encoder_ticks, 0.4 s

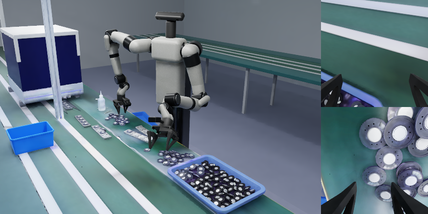R joints -3 105 -81 -118 5 12 6, 42 -387 35, -1 0 -100, 92 -40 -1, 46. L joints 3 17 3 -120 3 66 -3, 590 282 185, 73 13 -67, -2 -98 -20, 89. Torso joints 680. Base. Camera 1627 961 825, -79 -51 -34, -54 84 0
2017,3241,1125,710,2102,2186,2115,46,2083,2245,2084,678,2077,2798,2018,89,680,0,0,2048

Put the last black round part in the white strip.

2025,3229,1130,723,2105,2186,2121,36,2083,2245,2084,678,2077,2798,2018,89,680,0,0,2048
